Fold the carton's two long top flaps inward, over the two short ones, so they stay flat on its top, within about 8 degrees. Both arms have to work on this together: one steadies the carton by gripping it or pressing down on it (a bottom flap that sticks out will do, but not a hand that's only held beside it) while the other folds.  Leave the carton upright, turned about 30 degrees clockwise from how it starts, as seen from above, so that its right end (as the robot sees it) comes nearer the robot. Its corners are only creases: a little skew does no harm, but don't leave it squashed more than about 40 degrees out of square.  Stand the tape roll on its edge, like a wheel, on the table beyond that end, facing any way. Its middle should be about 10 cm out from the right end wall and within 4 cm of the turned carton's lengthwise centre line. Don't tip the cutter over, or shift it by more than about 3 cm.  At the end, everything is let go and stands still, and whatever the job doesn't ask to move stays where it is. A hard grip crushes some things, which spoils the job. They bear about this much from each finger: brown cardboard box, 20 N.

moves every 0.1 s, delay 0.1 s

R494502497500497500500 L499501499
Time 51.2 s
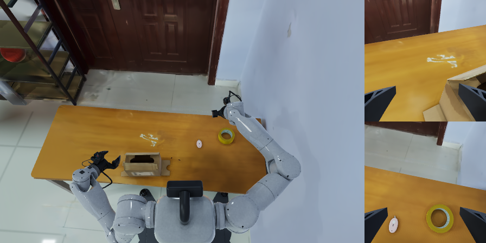C559 R557779429494583556599499513090e607738332 L399810381531557576593499462090e425799274

R487503493501495501500 L499502497
R472507485501489502500 L497505494500501500487e492493485
R462510479502484502500e505497494 L497508492500501500487e489491480
R452513473502480503500e505497494 L495515487498501501478
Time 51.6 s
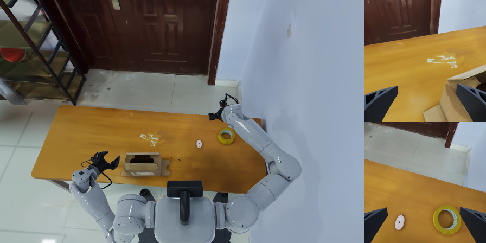C559 R549780426486581556597500524090e608739331 L398810380532556576592500462081e424798271

R449514470502478502500 L495516485499502500484
R446515469502477503500 L495519483499501500476e497492480
R445516468502477503500 L495523481499501500483e498490476
R444515468502478503500e495498506 L497528478498501500483
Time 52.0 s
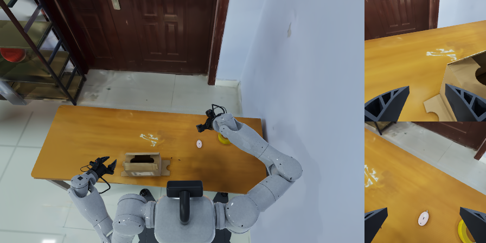C559 R528786414465578552585503553090e609740330 L396816375533556576592500460052e423796265

R443515467502477503500e492494510 L498529480499500500490
R446515468502477502500 L500528482500500499486
R445516468502477503500 L501529482499500499491e504494483
R444516468502477503500 L501527483499500499488e502492483
